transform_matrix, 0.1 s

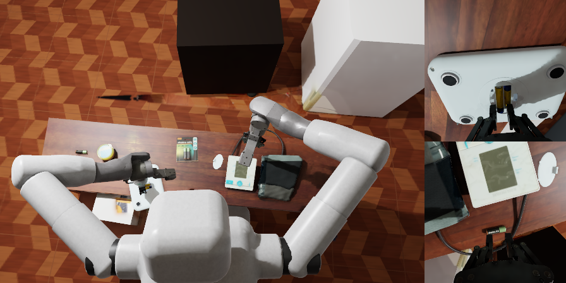R 387 -185 125, -8 2 -100, 34 94 0, 19. L 242 270 25, -6 22 -97, -97 -26 0, 16. Camera 48 -38 1214, 31 1 -95, -1 -100 -1
right matrix: -0.937 0.340 -0.077 0.387 0.339 0.941 0.024 -0.185 0.080 -0.003 -0.997 0.125; gripper: 0.019
left matrix: 0.249 -0.967 -0.056 0.242 -0.942 -0.255 0.219 0.270 -0.226 -0.002 -0.974 0.025; gripper: 0.016

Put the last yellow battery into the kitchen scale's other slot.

right matrix: -0.937 0.341 -0.076 0.387 0.340 0.940 0.024 -0.185 0.080 -0.004 -0.997 0.124
left matrix: 0.251 -0.966 -0.055 0.242 -0.941 -0.257 0.218 0.271 -0.225 -0.003 -0.974 0.035; gripper: 0.013
